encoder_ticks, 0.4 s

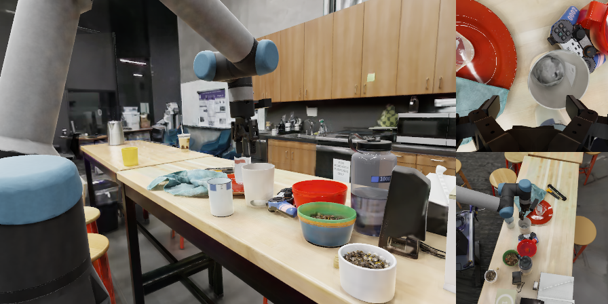R joints -184 -72 98 -115 -94 25, 587 78 158, -2 -6 -100, -49 -87 7, 85. Camera -105 -403 291, 77 61 -15, 62 -79 -5
-45,1232,3158,743,984,2336,85

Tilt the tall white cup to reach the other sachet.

-42,1259,3117,765,977,2304,85
